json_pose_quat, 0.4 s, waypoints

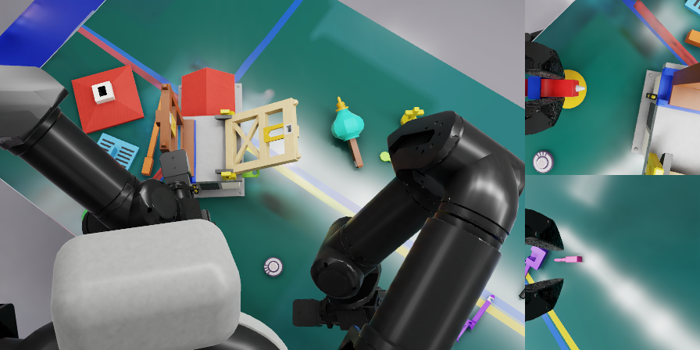R 118 -371 63, 1 -47 -88, 100 6 -2, 36. L 237 30 90, 1 1 -100, 27 -96 -1, 22. Camera 78 -111 1114, 29 2 -96, 6 -100 0
{"right": {"position": [0.118, -0.371, 0.063], "rotation": [0.169, 0.666, 0.707, -0.171], "gripper": 0.036}, "left": {"position": [0.237, 0.030, 0.090], "rotation": [0.006, -0.991, -0.137, -0.004], "gripper": 0.022}}

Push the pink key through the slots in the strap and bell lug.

{"right": {"position": [0.109, -0.375, 0.052], "rotation": [0.182, 0.660, 0.705, -0.187], "gripper": 0.035}, "left": {"position": [0.237, 0.029, 0.090], "gripper": 0.000}}
